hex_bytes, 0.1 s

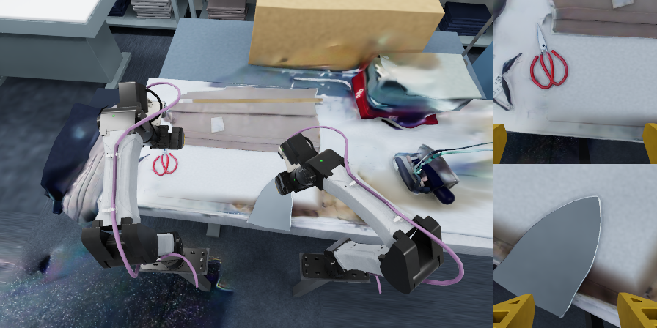R 135 772 378, -13 94 31, 94 2 35, 52. L -251 659 460, 2 90 44, 100 0 -4, 92. Camera 926, 0 87 50, 100 0 0

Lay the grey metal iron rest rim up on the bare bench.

7FA7E18108008008007317FB8047FF800800800000
